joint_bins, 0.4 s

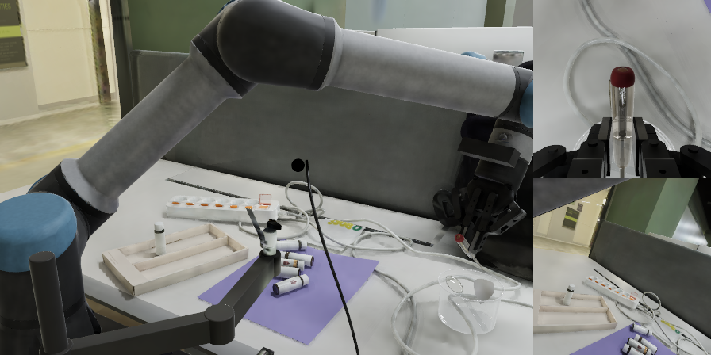R joints -229 -41 53 -76 -104 -206, 508 -471 174, -46 17 -87, 34 94 0, 13. Camera -352 -606 566, 79 51 -33, 54 -84 0

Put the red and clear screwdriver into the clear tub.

128 131 135 118 128 128 1
